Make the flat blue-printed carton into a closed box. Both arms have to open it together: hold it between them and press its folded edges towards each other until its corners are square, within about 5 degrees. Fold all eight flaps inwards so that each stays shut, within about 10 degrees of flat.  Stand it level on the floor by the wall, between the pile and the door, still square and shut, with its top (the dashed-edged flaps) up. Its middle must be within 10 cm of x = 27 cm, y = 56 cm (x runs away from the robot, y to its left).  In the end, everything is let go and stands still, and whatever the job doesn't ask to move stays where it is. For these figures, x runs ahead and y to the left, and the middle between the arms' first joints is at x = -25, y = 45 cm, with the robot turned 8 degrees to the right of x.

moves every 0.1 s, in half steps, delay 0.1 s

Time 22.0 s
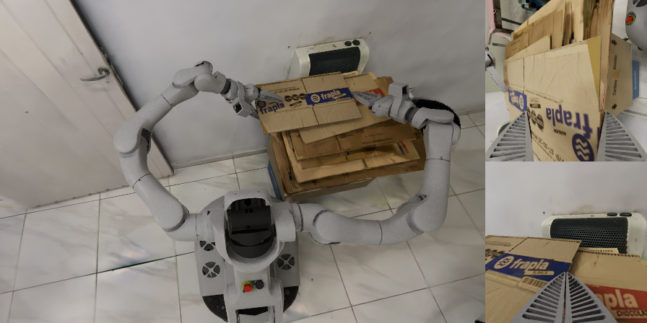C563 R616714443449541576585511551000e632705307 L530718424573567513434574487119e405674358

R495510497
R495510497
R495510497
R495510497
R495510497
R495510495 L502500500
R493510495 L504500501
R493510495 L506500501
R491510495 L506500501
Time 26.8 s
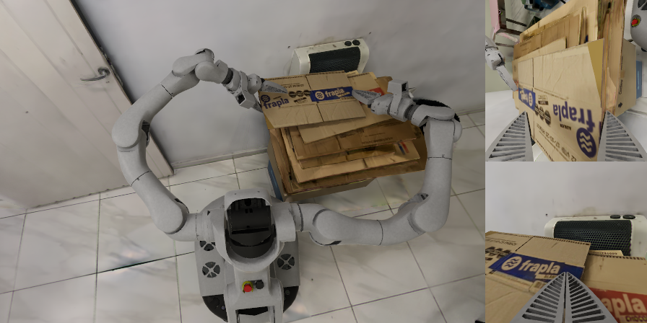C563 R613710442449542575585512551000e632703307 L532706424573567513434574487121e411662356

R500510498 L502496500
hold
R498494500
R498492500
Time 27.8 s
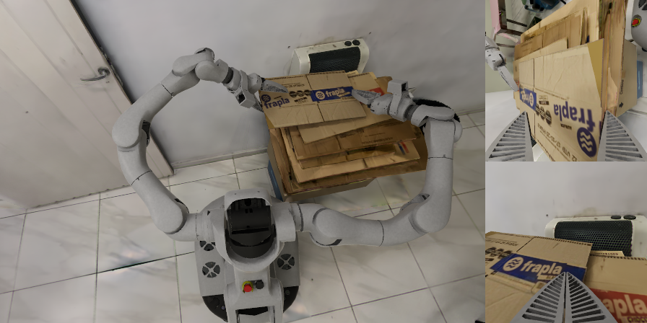C563 R613710442449542575585513551000e632701307 L533706424573567513434574487121e411661356

R525500505
R521500505
R513500504
R511504505
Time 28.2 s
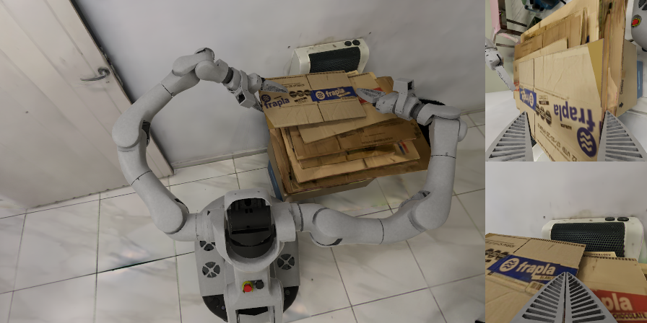C563 R618709442449542575585513550000e632701309 L533706424573567513434574487121e411661356

R515508504
R517508504
R514508502e500490500
R512506502e500488500
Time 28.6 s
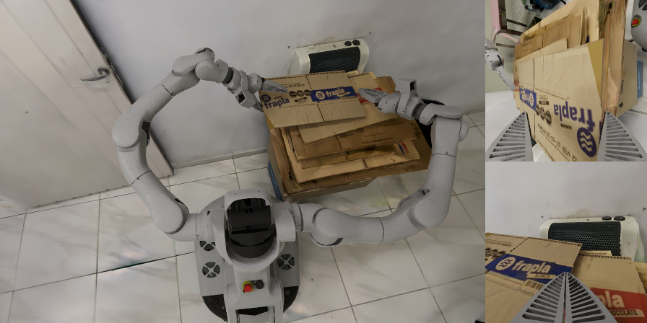C563 R620709443449541576585512551000e631701310 L533706424573567513434574487121e411661356

R512520500
R510512501
R504504501
R502506502
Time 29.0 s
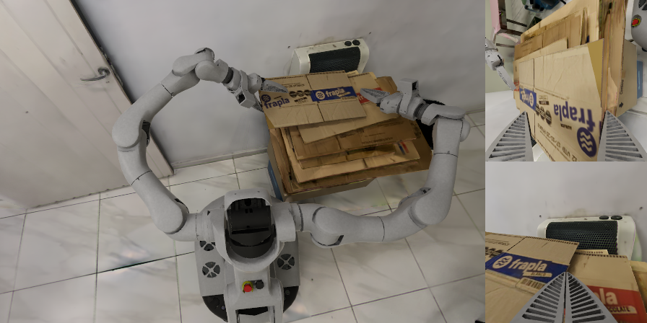C563 R622710443449541575585513550000e631700310 L533706424573567513434574487121e411661356

R500510500
R500514500
R500512500
R500510500
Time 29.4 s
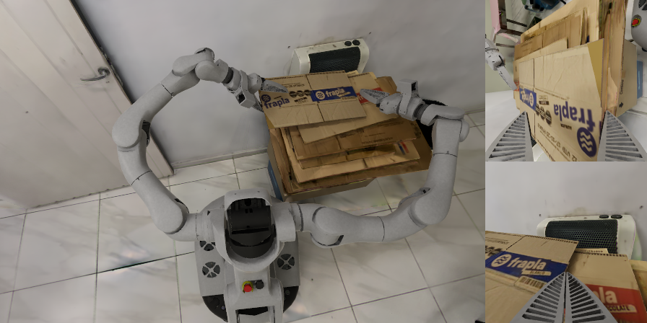C563 R622712443449542575585513551000e631700310 L533706424573567513434574487121e411661356

R500510500
R500508500
R500508500
R500510500
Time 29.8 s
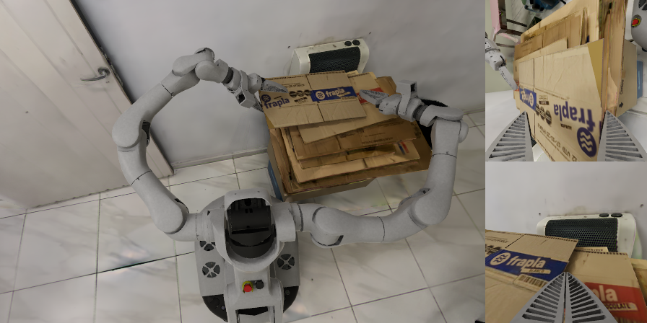C563 R622713443449542575585513551000e632700310 L533706424573567513434574487121e411661356

R500512500
R500514500
R500516500
R500514500
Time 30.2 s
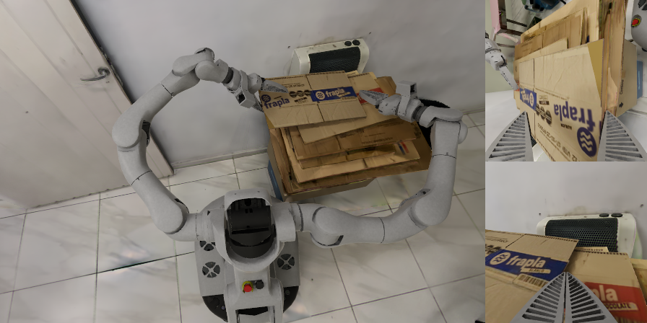C563 R622713444449541576585512551000e632700309 L533706424573567513434574487121e411661356

R500514498
R500512498
R500512498
R500512498
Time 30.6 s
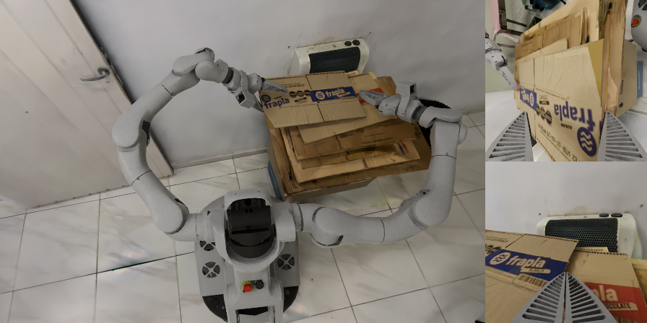C563 R622714444449541576585512551000e632700309 L533706424573567513434574487121e411661356

R500512498
R500512500
R500512498
R500512498
R500512498
R500512498
R500512498
R500512498
R498512498 L504498501
R496512499 L506498501
R496512499 L504498501
R496512499 L504498501
R495512497 L506496501
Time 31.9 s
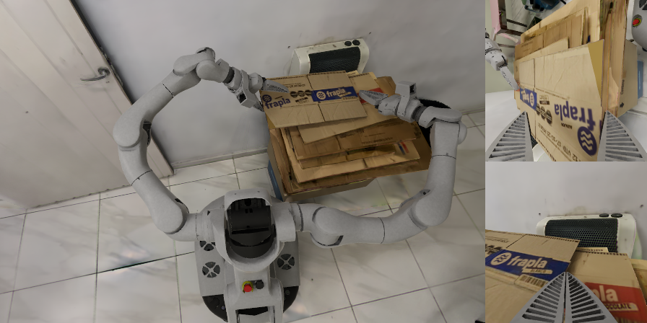C563 R622713444449541576585512551000e632700308 L534706424573567513434574487121e412661356

R495512497 L506496501
R493512497 L506496501
R492514497 L507496503
R493514497 L505496503e508486497
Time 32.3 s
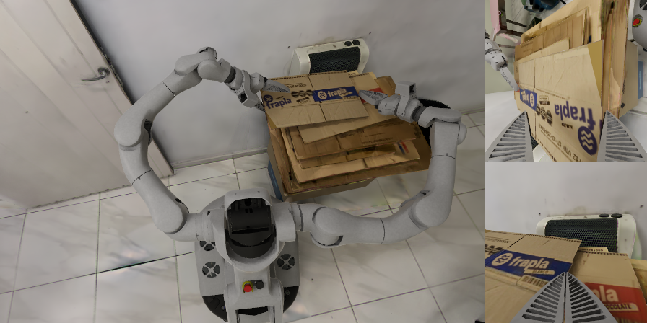C563 R622713444450541576586511550000e632700308 L535705424573567513434574488121e413661357

R491512495 L507494503e507484495
R489512495 L510488499
R489512495 L512490498
R489512495 L510492497
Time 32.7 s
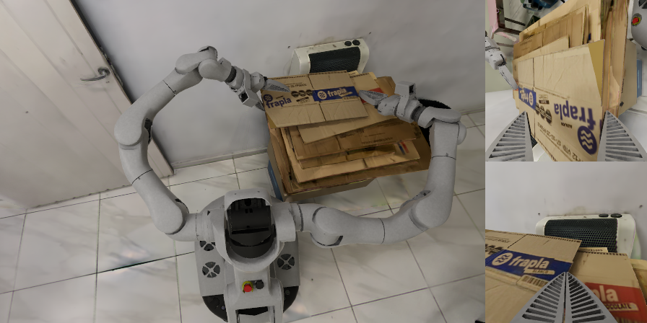C563 R622714444450541577586511550000e632700307 L535706425572568514433573487121e414659356

R489512495 L510492497
R489512495 L510494497
R489512495 L510494497
R489512495 L510494497
R489512495 L510494497
R489512495 L508492497
R489512495 L508492497
R487512496 L509494495
R487512496 L509494495
R489512495 L508492497
R487512496 L508492497
R487512496 L508492497
R487512496 L510492497
R485512494 L510490497
R485512494 L512488498
R483512494 L512488496
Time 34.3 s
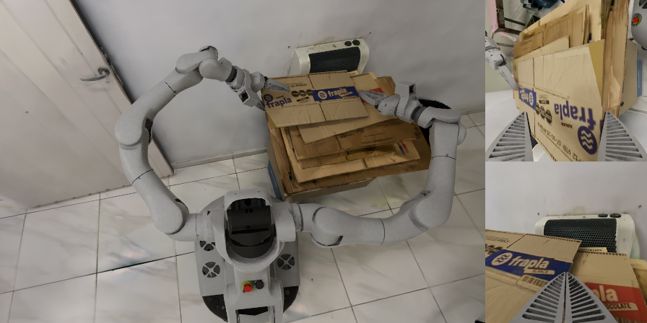C563 R622714444451541577586511550000e632700307 L535705426572568514433573488121e414659356

R483512494 L513488494
R481512495 L514486496
R479512493 L514486496
R479512493496496503500 L515486494
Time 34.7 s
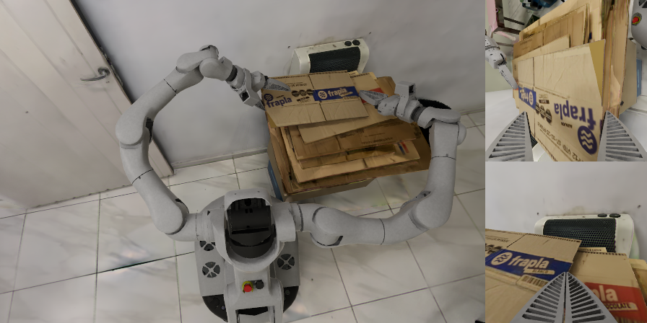C563 R623714444451541577586510549000e632700307 L535705426572568514433573487121e415659356

R477512493496494503500 L515484494
R477512493496494503500 L515484494
R475512493496494503500 L517482493
R473512492496494503500 L517482493499502494500e508486497
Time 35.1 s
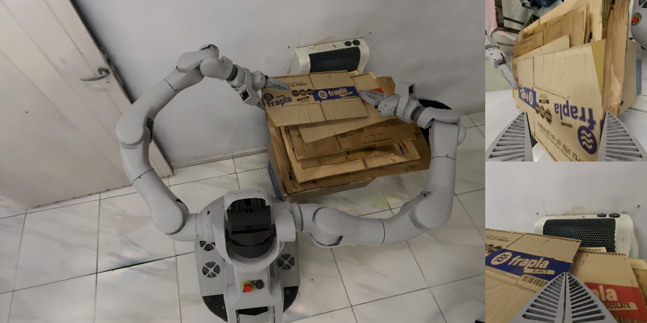C563 R623714444451541577587510549000e632700307 L535705426571569514433573487122e415658357

R475512492496494503500 L517484493499502494500e507488495
R475512492496494503500 L517480492501502494500
R473510492496494503500 L517484492499502494500
R473510494496494503500 L515486494
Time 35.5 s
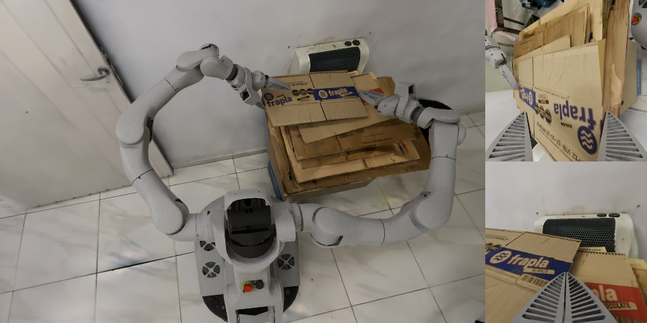C563 R623714444452541577587510549000e632700306 L536704426572568514433573488122e416657356

R475510493497494505500 L512490496
R475510493497494505500 L511492494
R475510493496494503500 L511492494
R475510493498494502500 L511492494
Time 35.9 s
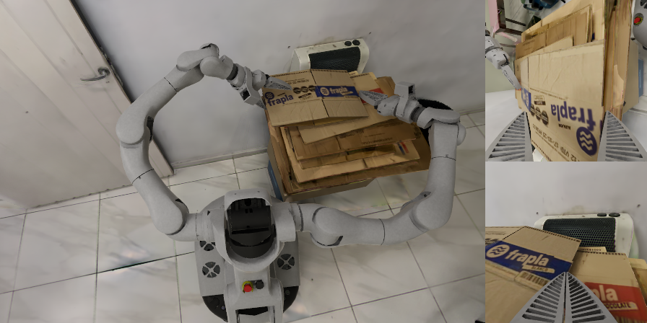C563 R623714444452541577587510549000e632700306 L536704426572568514433573488122e416657356

R475510493498494502500 L511492494
R475508493496494503500 L511492494
R475508493496494503500 L511492494
R475510493496494503500 L511492494
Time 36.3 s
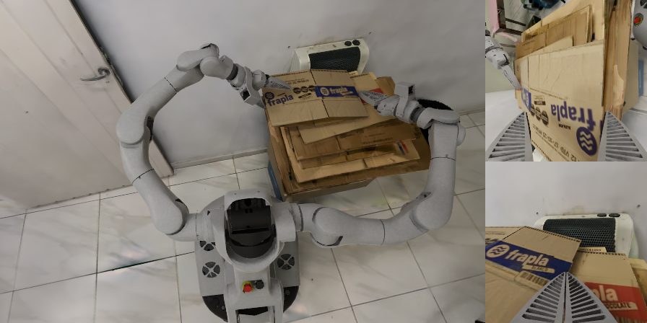C563 R623714444452541577587510549000e632700306 L536704426572568514433573488122e416657356

R475510493496494503500 L511492494
R475510493496494503500 L511492494
R479508495496494503500 L511482494
R485506494496494503500 L511474494
R487508496496494503500 L516468496
R487510496496496503500 L520468497
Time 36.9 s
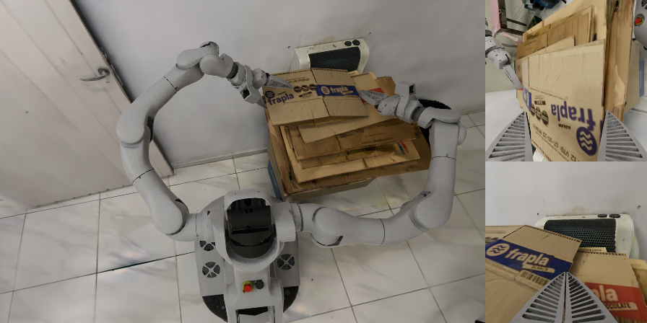C563 R623713444451541577586511549000e632700307 L536701426572568514434574487122e417656356

R489508495 L524466497
R489508495 L524468497
R489508495 L520476495
R489508495 L518478497
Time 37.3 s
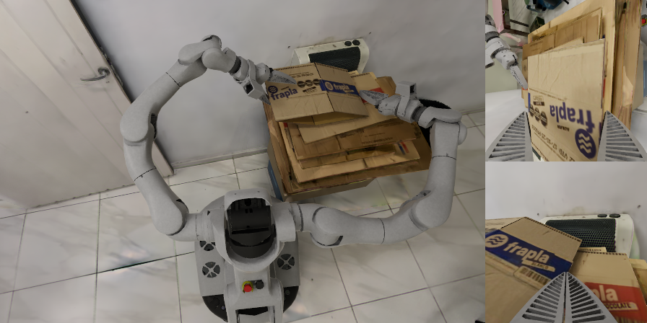C563 R623713444450541577586511550000e632700308 L540696426573567513434574488121e421654356

R492508497 L520474499e525478494
R492510497 L522472499e529476494
R493510497 L522468501
R495508497 L520472499
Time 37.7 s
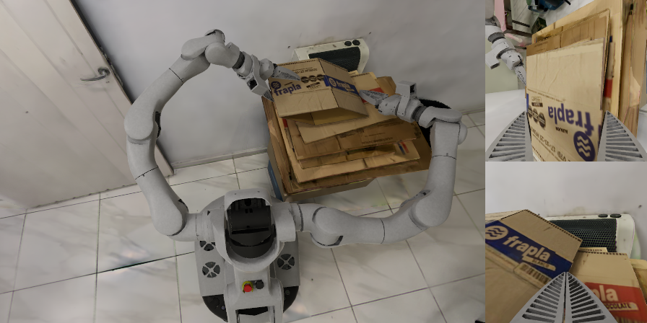C563 R623713444450541576586512550000e632700308 L543690427573567513434574488121e426651356

R495508497 L520476499
R495510497 L520474499
R497510496 L516480500
R498508498 L518482499e525482492
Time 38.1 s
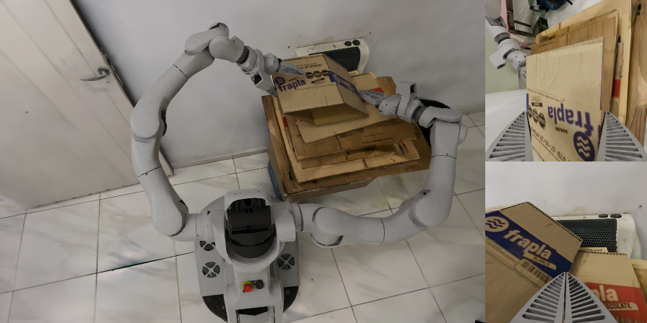C563 R623713444450541576586512550000e632700308 L546686427573567513434574488121e430649356

R498506498 L522480501500500498500e527482492
R498506498 L526472500501500496500
R498506498 L524474501
R500504498 L525476503501500496500
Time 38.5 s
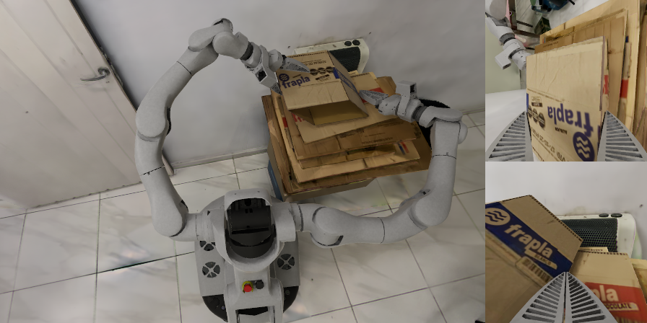C563 R622713444449541576585512550000e632700309 L550682428574566513435575487121e435647356

R500504498 L524478501
R500504498 L524478501501500496500
R500504500 L520482499
L523482503499500496500e525490494
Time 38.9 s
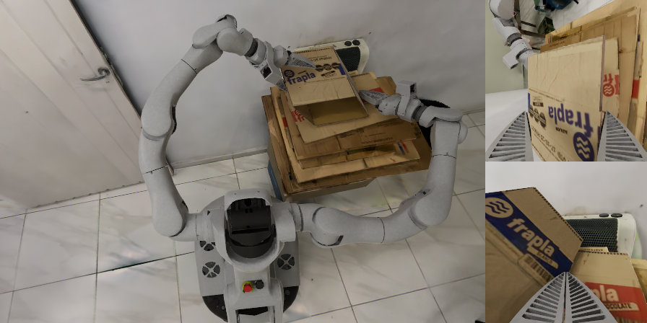C563 R622713444449541576585512551000e632700309 L554678429575564514437577488121e440646356

L525482503499498494500e527488492
R502502500 L527478504501498496500
L527478502501498496500
R504502499 L529482502501498496500
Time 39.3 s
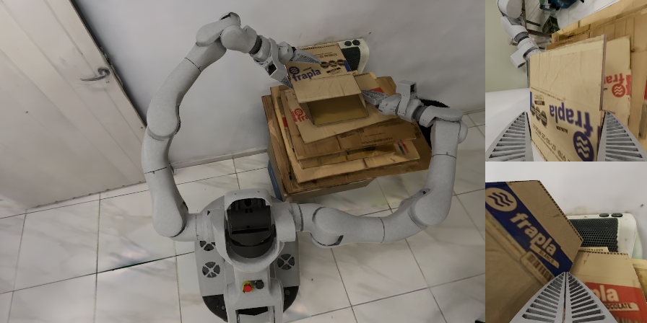C563 R622713444449541575585512551000e632700309 L559675430577562515439578487121e444645355

R504502499 L527482504501498494500
R504502499 L517488504
R504502499 L517492506501496496500
R504502501 L521492507501496496500
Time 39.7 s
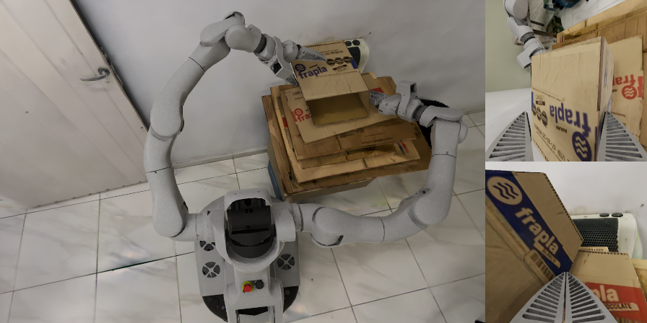C563 R622713443449541575585513551000e632700310 L564672430579559516443581487121e447644355

R504502501 L519494507502496498500
R506500501 L518494510500496498500
R506500501 L515494508500496498500
R506502501 L515494506502496498500
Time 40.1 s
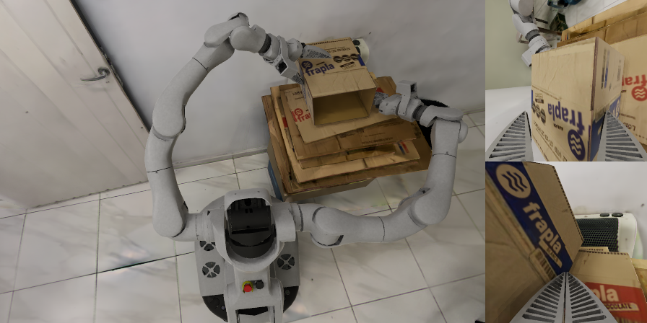C563 R622713443449541575585513551000e632700310 L567671431580558518444582487121e448644354

R506500501 L515494506501496496500
R506500501 L511498507
R504500501 L507498507
L507498507
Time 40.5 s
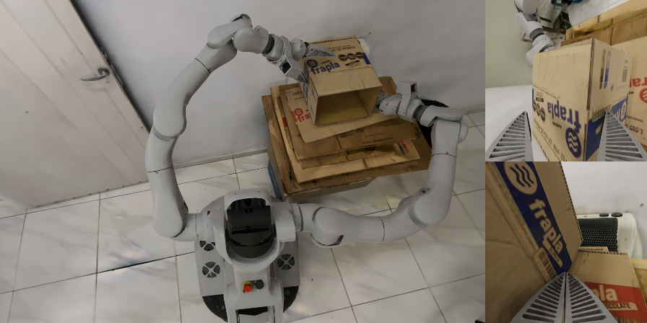C563 R623713444449541575585513551000e632700310 L570670431581556519446583486121e449644354

L507500505
R504500501 L507502503
L508502503500498498500
L508502503
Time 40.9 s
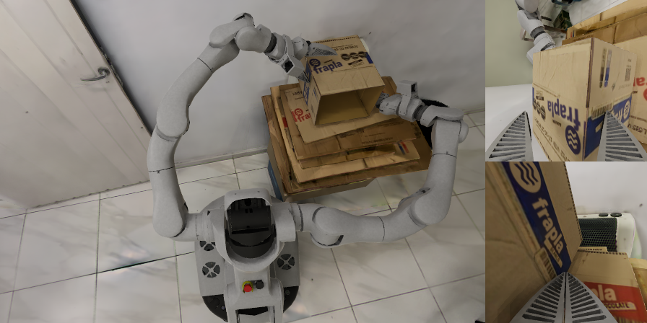C563 R623713444449541575585513551000e631700310 L572669432581555520446583486121e451644354

L505502507
L505502507
L505504505
L505504505
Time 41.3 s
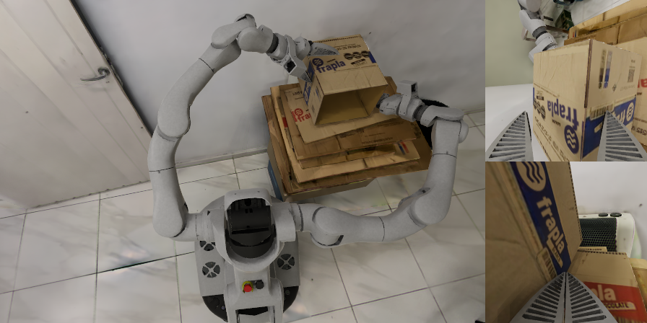C563 R623713444449541575585513551000e631700310 L574669432581555520447584486121e452644354

L507504505
L507504503
L506504501
L507504503502500500500
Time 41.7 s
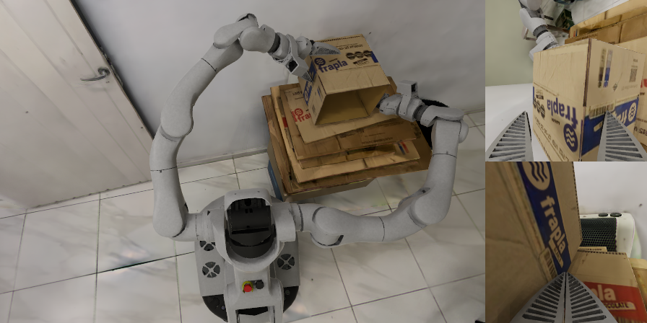C563 R623713444449541575585513551000e631700310 L575669433581555520447584486121e454644354

L504504501
L500504502
L497504505
L497502507
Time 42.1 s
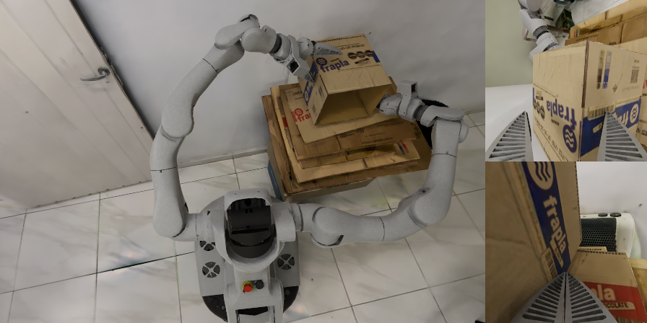C563 R623713444449542575585513551000e631700310 L576669432582554520447584487121e454645354

L497502507
L499504504
L498504502
hold
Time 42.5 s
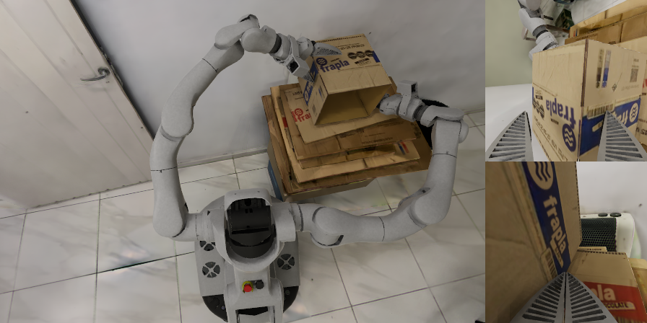C563 R623713444449542575585513551000e631700310 L576669432581554521447584487121e454645354

hold
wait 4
R502500500 L496500501
R504500499 L494500499
R506500499 L492500499
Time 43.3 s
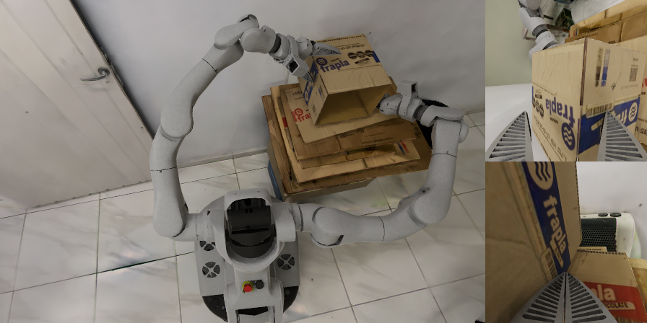C563 R623713444449541575585513551000e631700310 L575669433581554521447584487121e453645354

R508500499 L492500499
R508500499 L492498497
R506500499 L492498497
R506498501 L492498499
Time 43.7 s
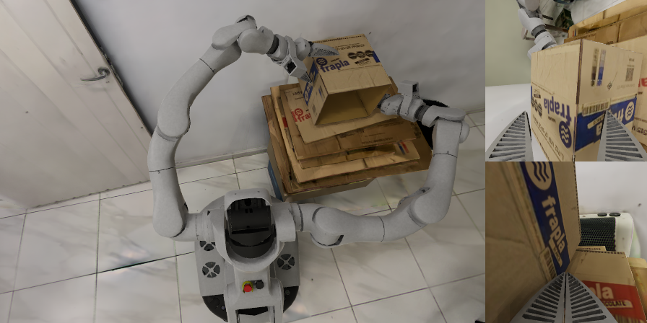C563 R624713443449541575585513551000e631700311 L574670432581554521447584486121e451644354

R508498501 L492498499
R508500501 L494498499
R506500499 L494498499
R506498499 L492498497
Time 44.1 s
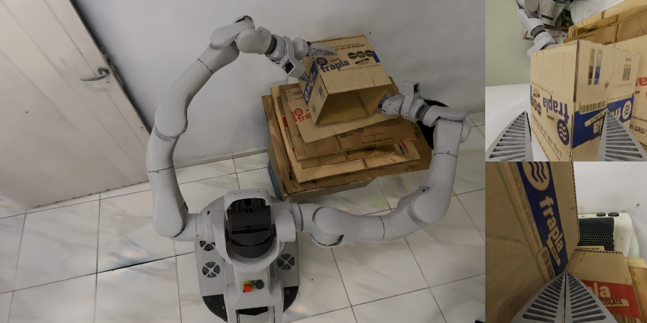C563 R625713443449542575585513551000e631700311 L572670432581554521447584486121e449644354

R506498499 L494498499
L498496500
hold
hold
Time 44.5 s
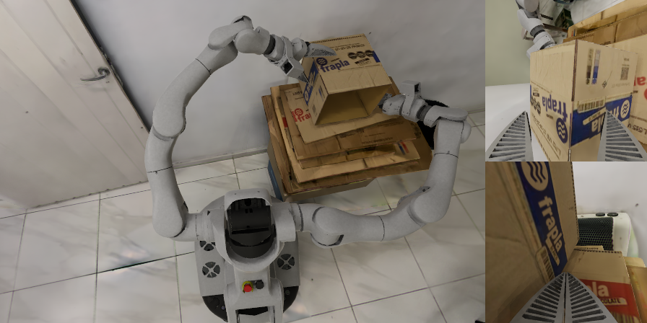C563 R626713443449542575585513551000e631700311 L571669432581554521447584486121e448644354

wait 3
R502488500504500499500
R502476500506500499500
R500466500508498501500
R498458502508498503500
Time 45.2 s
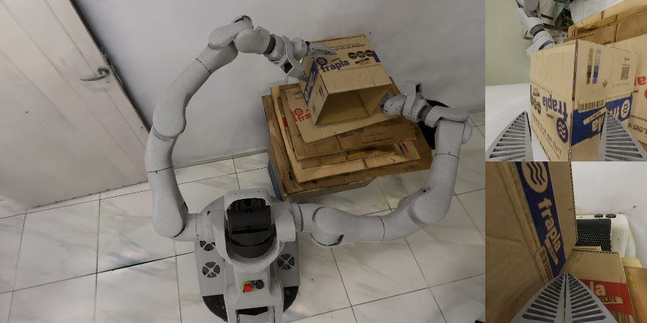C563 R627712443450541576586511551000e631700311 L571669432581554521447584486121e449644354

R498458500508498503500
R496460501508498501500
R496460501510500501500
R496464499508500503500
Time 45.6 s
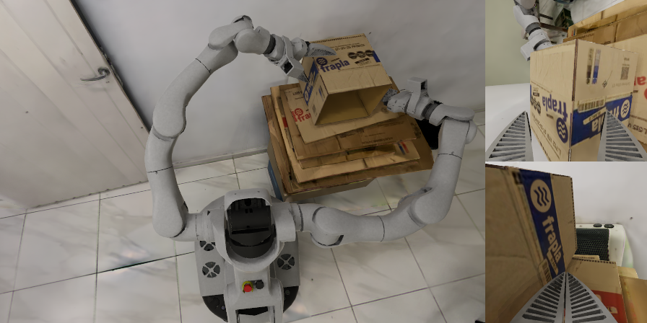C563 R628706443450537578585509551000e631699311 L571669432581554521447584486121e449644354

R496462499508498503500
R494458499508498503500
R492458499508498503500
R492458499510498503500
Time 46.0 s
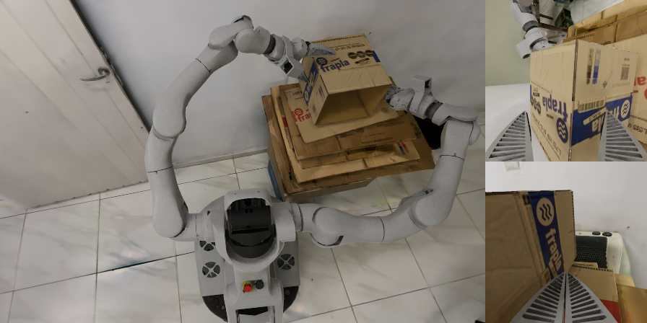C563 R629700443450534580586507551000e632699310 L571669432581554521447584487121e449644354

R492456499510498503500e503490490
R494456499508498503500
R496470499506500501500
R492474497506500501500
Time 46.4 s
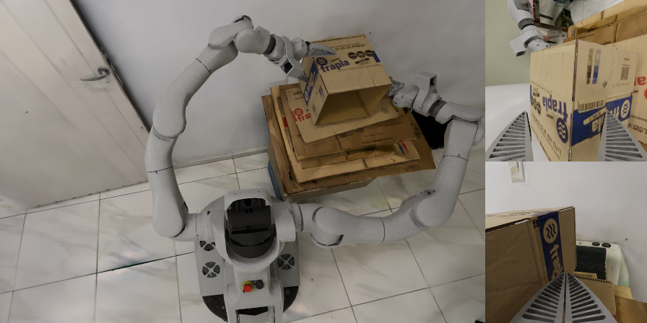C563 R629693443449529581586505552000e632698309 L571669432581554521447584487121e449644354

R492466497508498503500
R492460497508498503500
R490458497508498503500
R488456498510498503500
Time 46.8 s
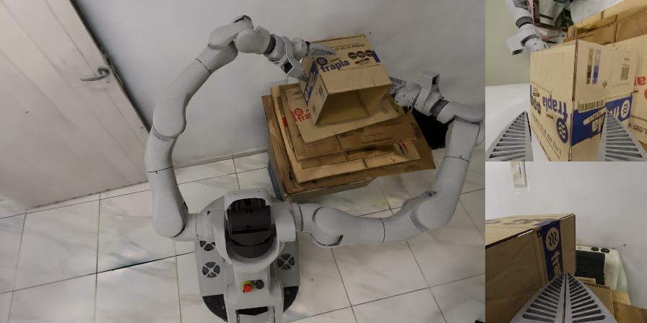C563 R628689443450526582586503552000e632697308 L571669432581554521447584487121e449644354

R490456497510498503500
R492456497508498503500
R492454497508498503500
R490470497507498503500e501492492
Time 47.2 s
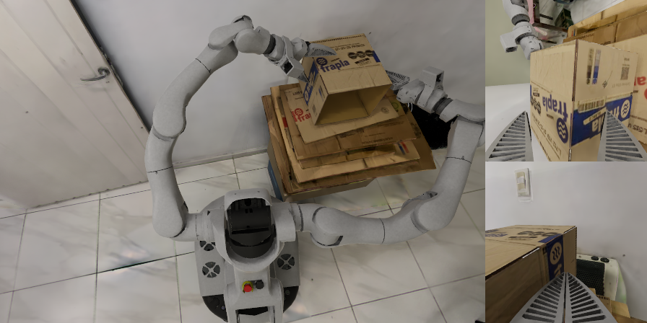C563 R628683443450522583586500552000e632697308 L571669432581554521447584487121e449644354

R481476495507498503500e503494481
R475482495
R479482495
R483486494
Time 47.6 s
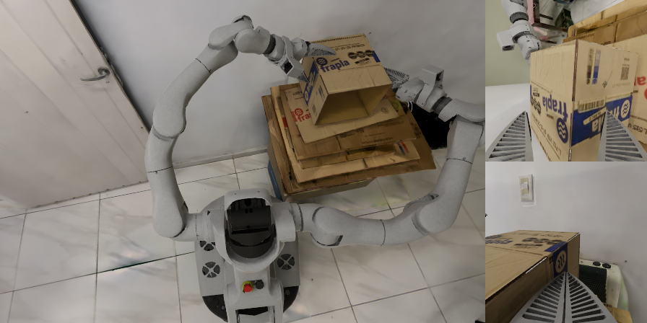C563 R625680442449520584585499552000e632696306 L571669432581554521447584487121e449644354

R485488496
R485490496
R487490496
R490490497
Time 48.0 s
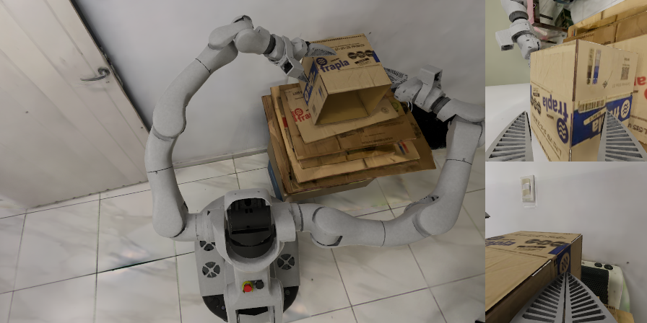C563 R624679442449520584585499552000e633696305 L571669432581554521447584487121e449644354

R492492497
R492492497
R493490497
R494490499
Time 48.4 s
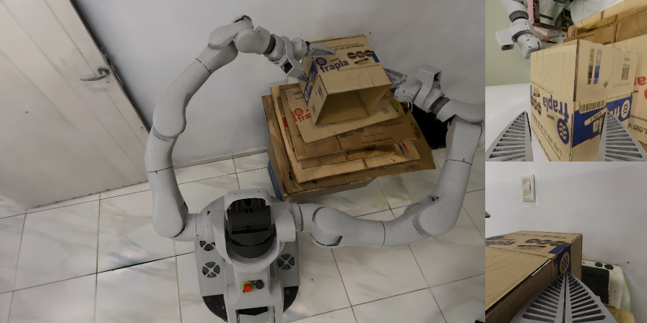C563 R623679442449520584585499552000e633696304 L571669432581554521447584487121e449644354

R496494499
R496496499
hold
hold
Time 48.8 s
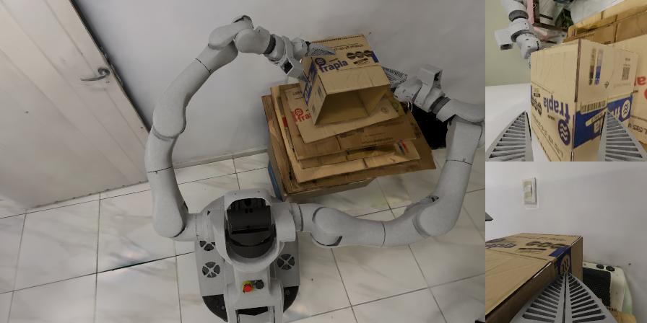C563 R623678441449519584585500552000e633696304 L571669432581554521447584487121e448643354

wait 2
R504504497 L489504495
R505508493500502498500 L477508491500500498500
R505508491 L469508498
R507506491500502498500 L468508501
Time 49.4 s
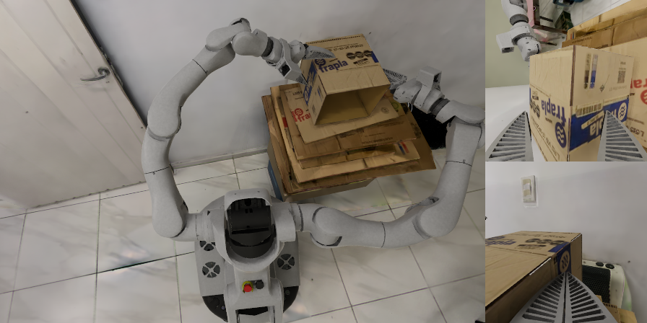C563 R623680441449519584585500552000e633696303 L569670430582554520448584487121e444643353

R509506493 L468508501
R507508491498502498500 L468508501
R505508491 L468510501502498498500
R505506493 L478506501
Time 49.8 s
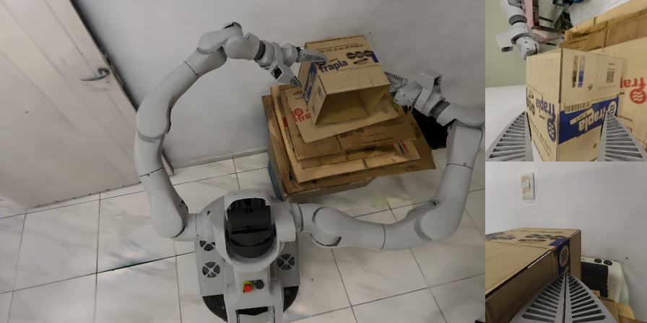C563 R625682439450521584586500551000e633696300 L564672428582554520448584487121e437643352

R505510493 L482512501500498498492
R505512491498500498500 L485520496499498496492
R505512489 L483524496501498496486
R505518489498502498500 L481524495502500498490
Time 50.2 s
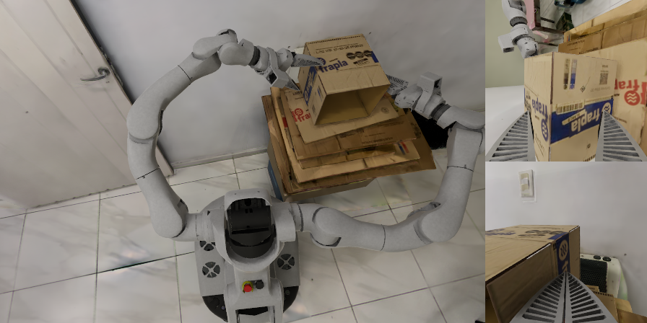C563 R626684437451522584586500550000e633697298 L561675426583552520450586487109e431643351

R507518489 L483524494502500498500
R507510489500502498500 L483524494
R507512491 L483526494499498496500e462518499
R505510493500502498500 L485522496e466518501
